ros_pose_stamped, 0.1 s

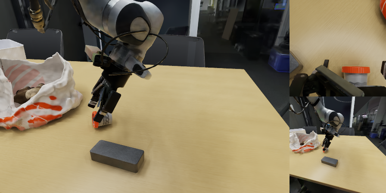R 470 104 49, -53 28 -80, 49 87 -1, 88. Camera 172 -317 352, 71 54 -45, 60 -80 -2
pose: {position: {x: 0.4696, y: 0.1038, z: 0.0495}, orientation: {x: -0.240, y: -0.919, z: -0.072, w: 0.305}}
gripper: {position: 0.0882}

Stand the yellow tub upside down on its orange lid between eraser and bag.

pose: {position: {x: 0.4935, y: 0.0945, z: 0.0296}, orientation: {x: -0.235, y: -0.874, z: -0.107, w: 0.411}}
gripper: {position: 0.0878}
